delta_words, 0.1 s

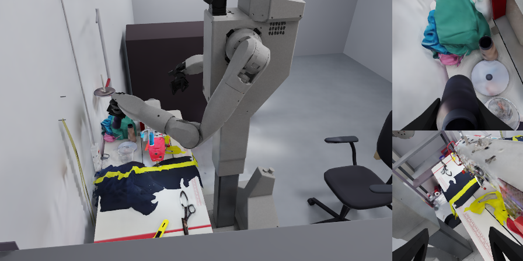R -115 894 1745, -8 32 -95, -84 49 23, 65. L -436 896 1465, -23 77 60, 92 37 -13, 34. Base. Camera 1170, 0 56 83, 100 0 0

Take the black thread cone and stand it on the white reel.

R right 3 down 26 away 14 tipaway 3 ccw 3 tipleft 4 open 1 L left 3 down 9 away 9 tipnear 1 ccw 1 tipright 4 close 10 B500500500
